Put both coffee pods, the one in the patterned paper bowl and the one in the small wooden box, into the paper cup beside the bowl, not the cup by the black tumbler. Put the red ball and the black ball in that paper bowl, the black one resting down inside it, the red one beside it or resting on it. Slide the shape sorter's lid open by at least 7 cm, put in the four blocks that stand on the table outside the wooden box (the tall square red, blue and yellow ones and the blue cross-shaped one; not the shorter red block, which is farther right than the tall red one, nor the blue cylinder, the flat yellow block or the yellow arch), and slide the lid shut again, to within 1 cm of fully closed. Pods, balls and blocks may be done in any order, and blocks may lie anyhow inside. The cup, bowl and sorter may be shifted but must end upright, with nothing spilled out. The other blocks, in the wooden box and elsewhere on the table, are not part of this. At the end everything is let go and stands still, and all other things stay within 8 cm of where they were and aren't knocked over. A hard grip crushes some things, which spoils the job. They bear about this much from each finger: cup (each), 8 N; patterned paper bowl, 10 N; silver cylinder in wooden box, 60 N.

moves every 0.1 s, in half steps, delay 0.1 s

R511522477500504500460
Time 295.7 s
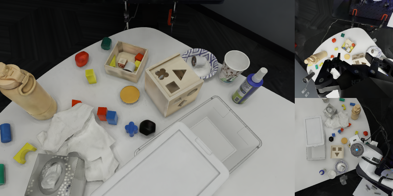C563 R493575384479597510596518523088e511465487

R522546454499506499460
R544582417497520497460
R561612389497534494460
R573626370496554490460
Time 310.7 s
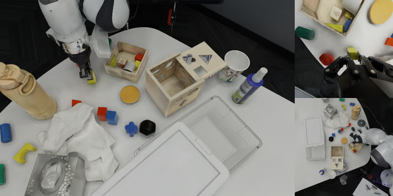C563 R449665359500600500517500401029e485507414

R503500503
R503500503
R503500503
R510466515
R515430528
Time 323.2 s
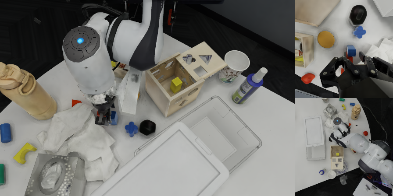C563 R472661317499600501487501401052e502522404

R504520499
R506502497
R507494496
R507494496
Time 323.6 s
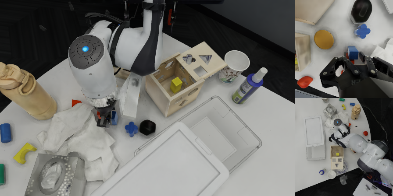C563 R472666317498600501487501401052e502526402

R507494496
R507494496
R507494496
R507494496499502496460
R506494497499500496460
R504494499499500496460
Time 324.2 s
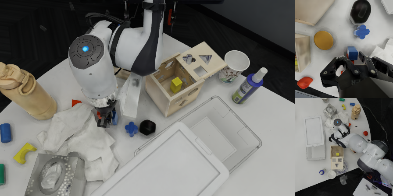C563 R473666316499600501486500401044e502526402

R500496500500500497461
R499496501500500497471
R500498503501498499471
R501498501501498499471
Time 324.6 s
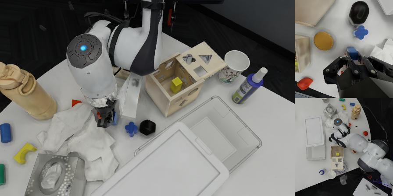C563 R473665316500600500485500401029e502526403

hold
hold
hold
hold
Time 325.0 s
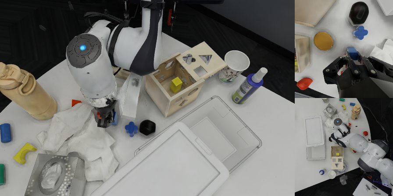C563 R473665316500600500486500401029e502525403

R502466516
R505430527
R516382538500498500490
R528348549501494501490
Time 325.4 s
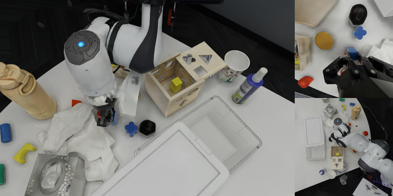C563 R473661316501600499486499401029e502521404

R562342569503482503490
R590350588504470504490
R610372599504456504490
R617390606504448507490
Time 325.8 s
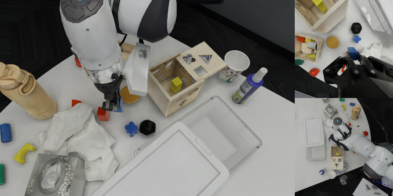C563 R482639320503600498496498400029e506503412

R617406606503442506490
R620416603503438506490
R623432600500438506490
R626446597500440506490
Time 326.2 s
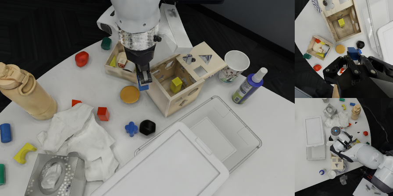C563 R503625332503600500525500403029e512488424

R607480582499448507490
R587506563497456506490
R548536522494470506490
R521554487494482506490
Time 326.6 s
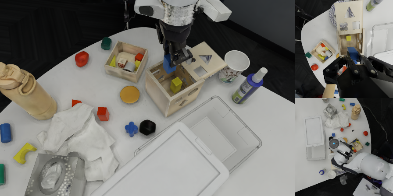C563 R521622343503600502549501413029e516481432

R497542477494492506490
R486526478496496507490
R487514479496498507490
R487508479494498506490
